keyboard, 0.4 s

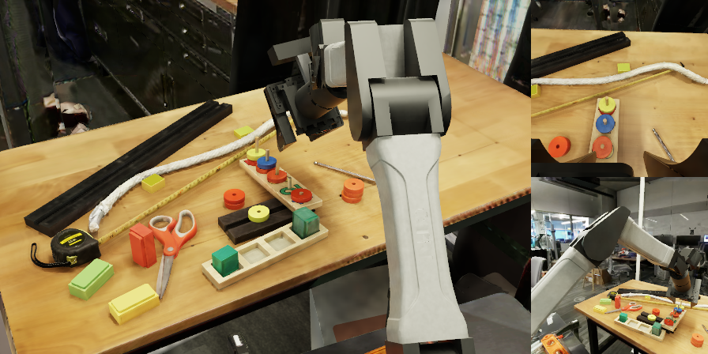R 55 569 940, -37 68 63, 86 -1 51, 62. Camera 669, 0 57 83, 100 0 0

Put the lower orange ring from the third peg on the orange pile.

> a30 f23 s4 k3 q1 x1
